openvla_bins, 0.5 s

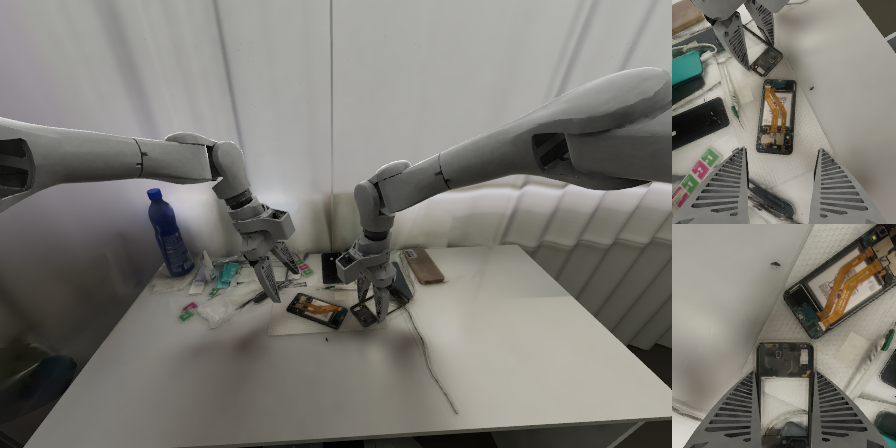R 95 224 727, 3 84 54, -52 -44 73, 71. L -129 154 697, 31 83 46, -34 55 -77, 90. Base. Camera 588, 0 -85 -52

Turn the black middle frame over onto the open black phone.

127 106 110 127 128 128 140 134 128 120 123 135 106 192 128 128 128
